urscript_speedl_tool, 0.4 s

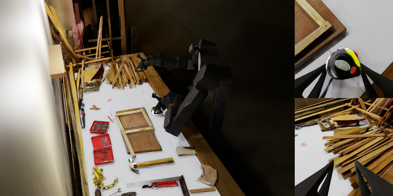R -87 1082 2015, -79 58 18, 22 0 97, 53. L 74 1197 1596, -49 84 23, 40 -1 92, 78. Camera 1228, 0 56 83, 100 0 0

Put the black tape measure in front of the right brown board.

speedl(in_tool([0.000, 0.000, 0.000, 0.00, 0.00, 0.00]), a=5) # right
rq_move(120) # right
speedl(in_tool([0.000, -0.004, 0.001, 0.01, 0.01, 0.00]), a=5) # left
rq_move(128) # left
